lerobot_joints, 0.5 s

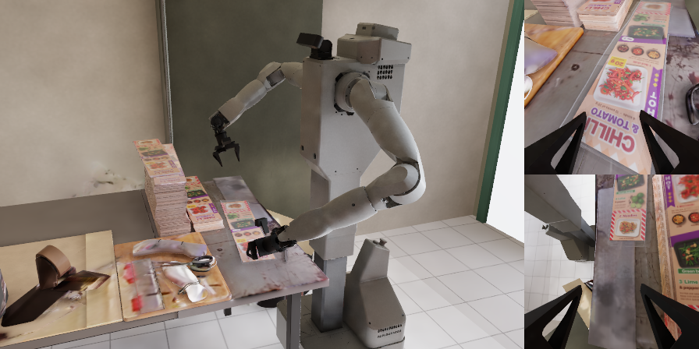R joints -14 -90 45 105 -30 -4 65, 362 -421 166, -15 53 -84, 98 -3 -20, 88. L joints 15 64 -54 -95 29 -3 34, 454 229 25, 24 -76 -60, -97 -25 -6, 80. Camera 981 1690 899, -33 -88 -34, -94 35 0
{"right_j1.pos": -14.1, "right_j2.pos": -90.0, "right_j3.pos": 44.7, "right_j4.pos": 105.2, "right_j5.pos": -29.9, "right_j6.pos": -3.9, "right_j7.pos": 64.8, "right_grip.pos": 98, "left_j1.pos": 15.0, "left_j2.pos": 64.0, "left_j3.pos": -54.3, "left_j4.pos": -95.2, "left_j5.pos": 29.4, "left_j6.pos": -3.4, "left_j7.pos": 34.5, "left_grip.pos": 89}

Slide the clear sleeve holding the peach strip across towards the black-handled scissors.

{"right_j1.pos": -14.1, "right_j2.pos": -90.0, "right_j3.pos": 44.7, "right_j4.pos": 105.2, "right_j5.pos": -29.9, "right_j6.pos": -3.9, "right_j7.pos": 64.8, "right_grip.pos": 100, "left_j1.pos": 14.9, "left_j2.pos": 66.7, "left_j3.pos": -53.7, "left_j4.pos": -90.0, "left_j5.pos": 30.6, "left_j6.pos": -8.4, "left_j7.pos": 39.3, "left_grip.pos": 89}
